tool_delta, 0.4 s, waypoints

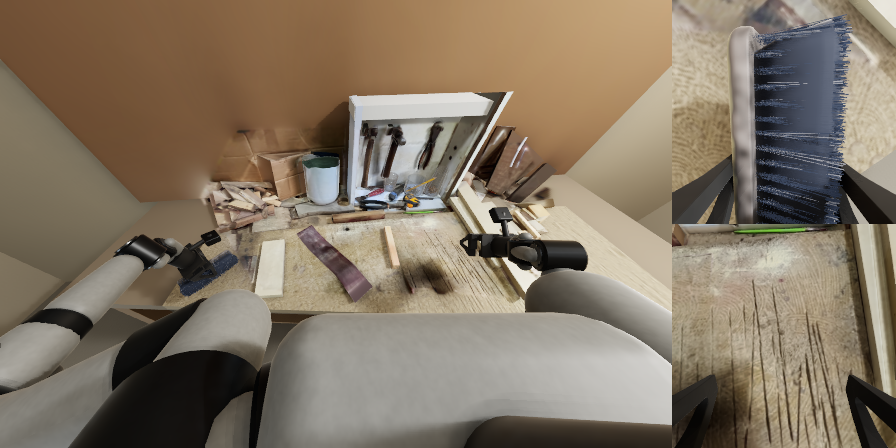R 458 491 386, -1 71 70, 100 1 1, 89. L -432 559 333, 17 96 22, 75 2 -66, 58. Base. Camera 646, -1 72 70, 100 1 0

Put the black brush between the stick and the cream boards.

R500500500500500500501 L496511499499500500489 B500500500
